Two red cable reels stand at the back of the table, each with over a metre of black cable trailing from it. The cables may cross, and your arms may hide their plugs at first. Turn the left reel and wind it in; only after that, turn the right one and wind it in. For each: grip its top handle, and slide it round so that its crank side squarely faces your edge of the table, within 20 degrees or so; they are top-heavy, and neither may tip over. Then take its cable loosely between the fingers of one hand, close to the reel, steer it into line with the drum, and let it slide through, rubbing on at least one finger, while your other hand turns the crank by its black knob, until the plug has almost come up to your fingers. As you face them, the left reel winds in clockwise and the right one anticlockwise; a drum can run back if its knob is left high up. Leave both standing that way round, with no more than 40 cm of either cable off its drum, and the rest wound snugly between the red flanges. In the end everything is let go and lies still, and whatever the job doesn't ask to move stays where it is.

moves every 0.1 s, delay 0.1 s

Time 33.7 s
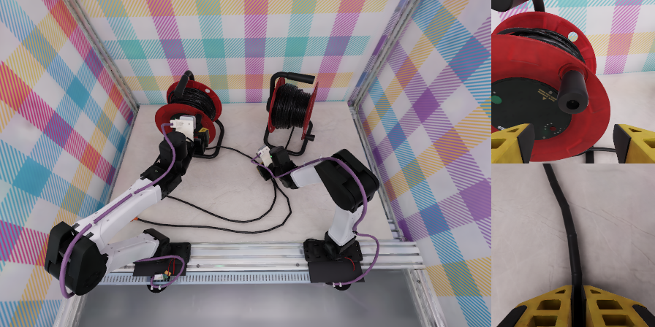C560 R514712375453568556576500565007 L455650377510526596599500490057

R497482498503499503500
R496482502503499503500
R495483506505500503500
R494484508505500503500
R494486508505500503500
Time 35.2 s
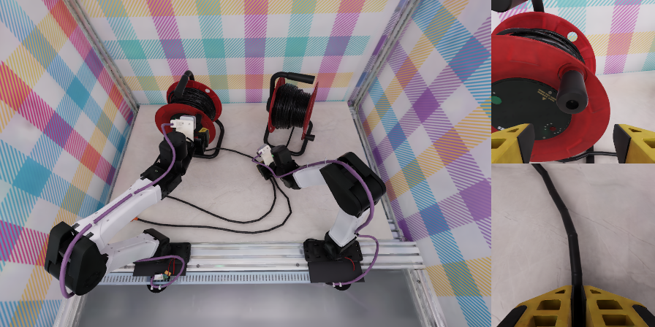C560 R514708374450566556575500566007 L455650377510526596599501490057

hold
R500504499500500500525
R500507499500500500525
R493508505499497499514
R487510510498495499500
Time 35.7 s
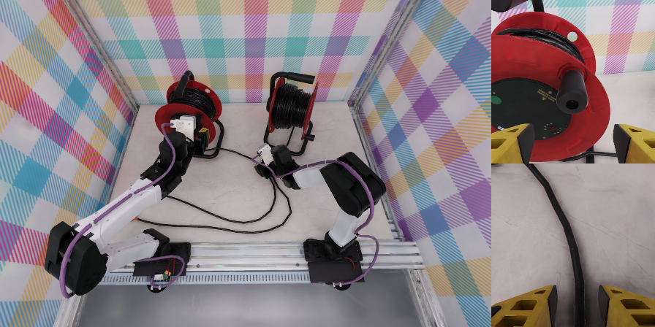C560 R513707375449564557575500566032 L455650377510526596599501490057

R477513518497491498500
R472520519495488497500
R477526512493488495500
R478530508491487494500
R476533507490486493500
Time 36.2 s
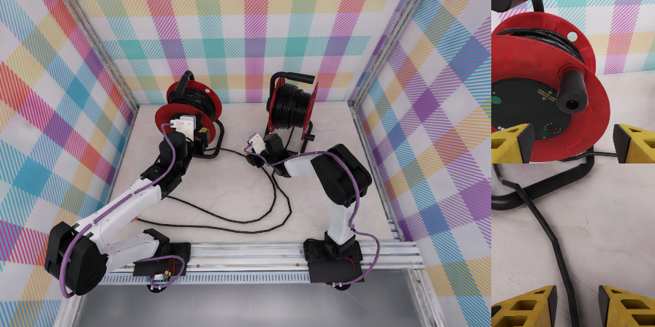C560 R501702387441558556567498574032 L455650377510526596599501490057

R479534505490487493500
R476536502490486493500
R474538500489486493500
R476538498489487493500
R474539494489489493500
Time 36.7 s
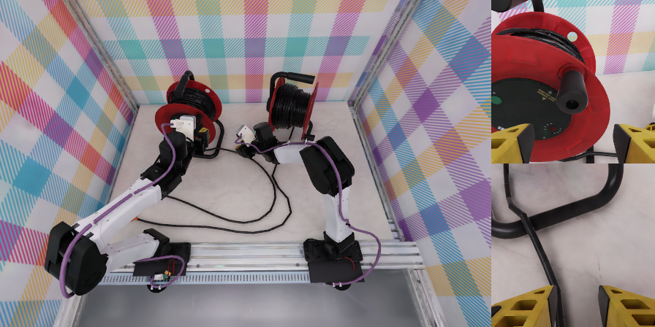C560 R490702396434558547555496583032 L455650377510526596599501490057

R472540489489490493500
R473540488489492493500
R478540487489493493500
R491540486489496493500
R500539486489498493500
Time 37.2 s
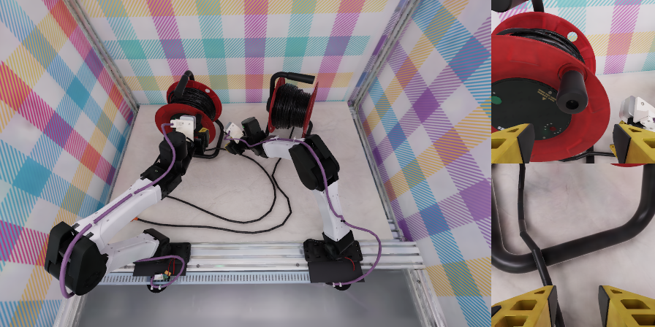C560 R478703399430559541547495588032 L455650377510526596599501490057

R504539485489499493475
R504538486490499494475
R504537486490499494490
R503537486490499494500
R503532488491499495500
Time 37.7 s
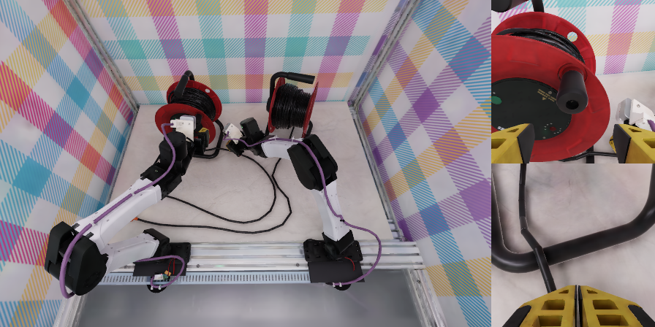C560 R478706398431561539546497588004 L455650377510526596599501490057

R502521490494499496500
R501502496497501499500
R501495499498502500500
R500488504497506501500
R499481509497511503500
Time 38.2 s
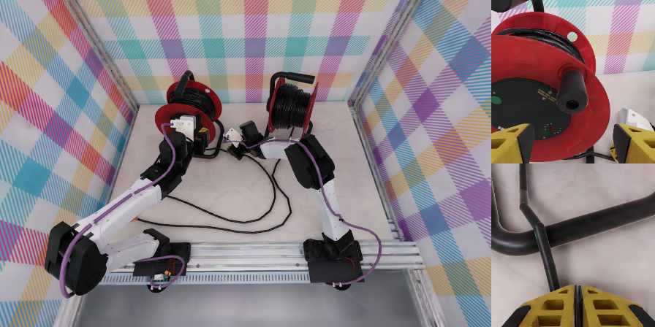C560 R478711396433565535546500589004 L455650377510526596599501490057

R497479516496516505500
R497478522497519506500
R498480522498517506500
R500486521498516505500
R502493518498515504500
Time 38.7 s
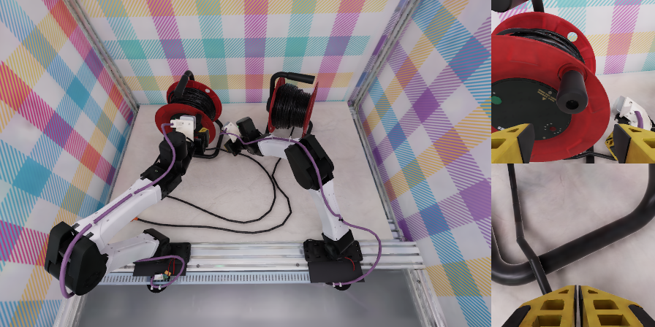C560 R475705400434564539556508582004 L455650377510526596599501490057

R501496517498514503500
R501496517498514503500
R501495515499512503500
R502493515499512503500
R502493515499512503500
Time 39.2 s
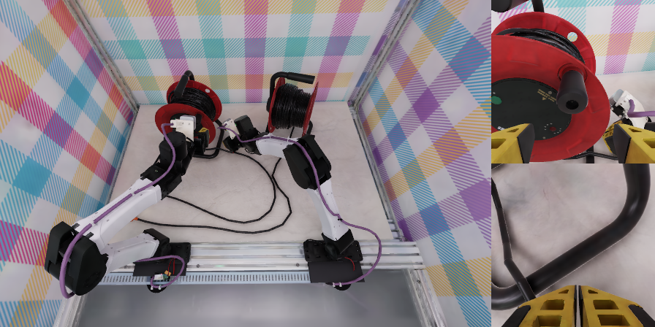C560 R475705403436563544565514575004 L455650377510526596599501490057

R501493515500511503500
R502495512501508502500
R503496510501507501500
R503496509502505500500
R503495509502505500500
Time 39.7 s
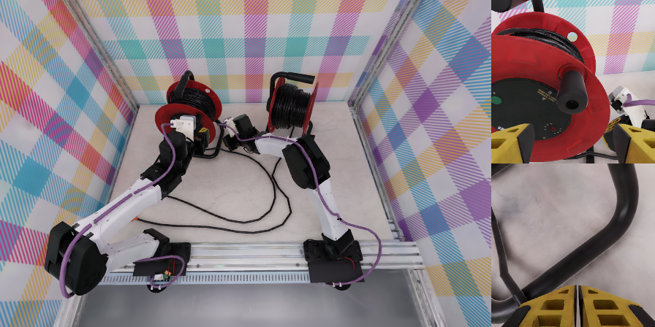C560 R474704405438563546569517571004 L455650377510526596599501490057

R503495509502505500500
R503495508503505500500
R502496507502504500500
R501497505502503501500
R500496504
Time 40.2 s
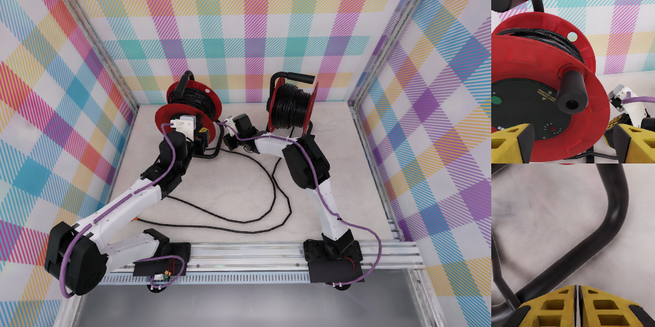C560 R475704406440563548571516568004 L455650377510526596599501490057

R499497503
R499497502
R498497502
R499497501
R499498501
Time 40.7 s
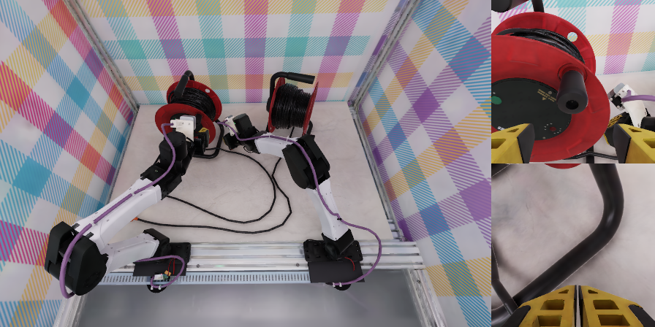C560 R475704407440563550572516567004 L455650377510526596599501490057

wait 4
R501501499
R501501498
R500501498
R501501499
hold
R501501499
hold
R502502496500497498505
R503503493501495497505
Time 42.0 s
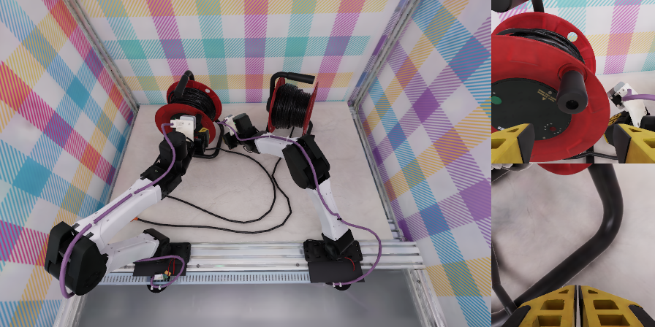C560 R475703407440562550572516568005 L455650377510526596599501490057

R506505485502489495515
R508504478503484493513
R508499474505479492520
R507488473507476493514
R507485474507477493518
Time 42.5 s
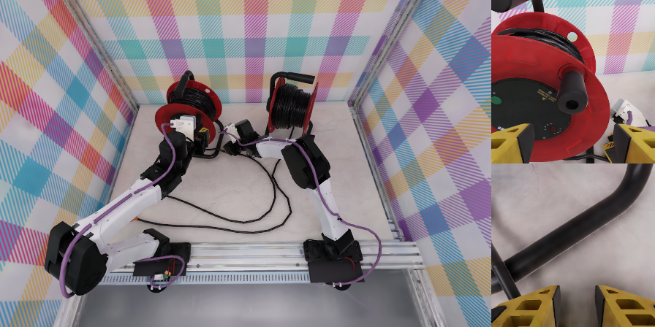C560 R477711400439567543564509576030 L455650377510526596599501490057

R508489475506479494511
R508490482503484495505
R508495487501489497500
R507498490500492498500
R507499491499494498500
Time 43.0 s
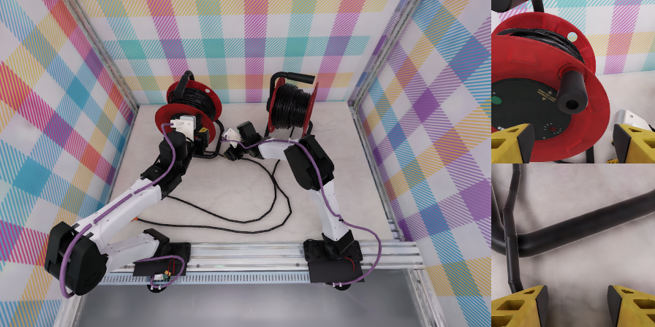C560 R478711395435567536549501587044 L455650377510526596599501490057

R507502491499495498500
R506504492498496499500
R506503492498497499500
R506505492497497498500
R506507492497497498500
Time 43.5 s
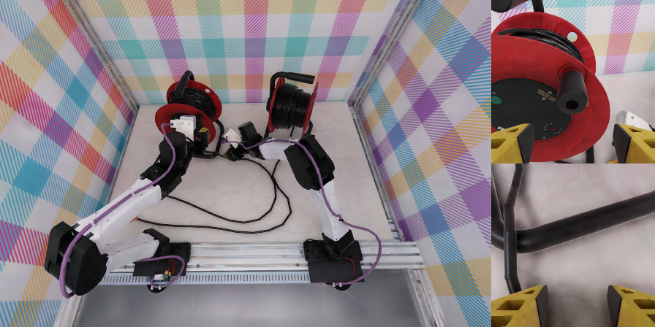C560 R478711395435567535547499588044 L455650377510526596599501490057

R506509492497497498500
R506510491497497498500
R506511491497497498500
R506512491497497498500
R506512491496497498500
R507512491496498497500
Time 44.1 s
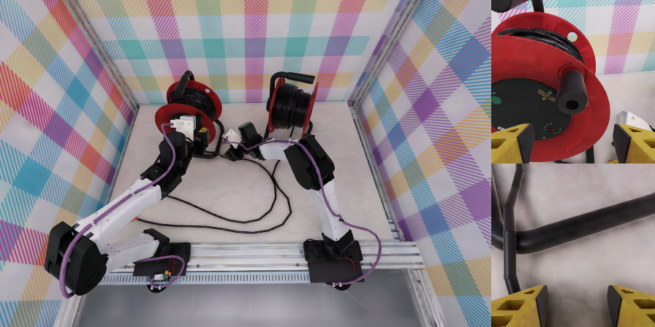C560 R478711395434566536547499588044 L455650377510526596599501490057

R507512491496498497500
R507512491496498497500
R507512491496498497500
R507511491496498497500
R507511491495498497500
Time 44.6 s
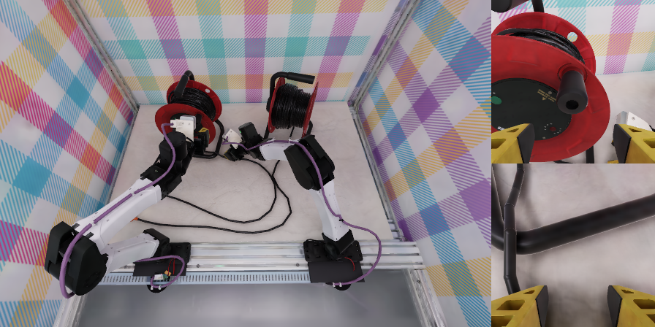C560 R478711395433565536546499589044 L455650377510526596599501490057

R506511492495498496500
R506510493496499496500
R505509494496500497500
R505509494496500497500
R505503494496500497500
